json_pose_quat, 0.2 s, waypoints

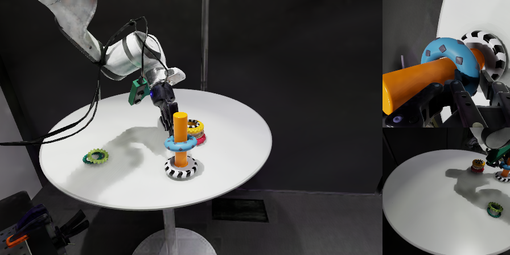R 586 11 101, -24 -66 -71, 20 69 -70, 30. Camera 186 -479 482, 61 63 -49, 72 -70 -1
{"arm": {"position": [0.586, 0.011, 0.101], "rotation": [0.074, -0.139, -0.915, 0.371], "gripper": 0.030}}

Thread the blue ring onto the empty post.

{"arm": {"position": [0.585, 0.009, 0.054], "rotation": [0.061, -0.157, -0.918, 0.360], "gripper": 0.010}}
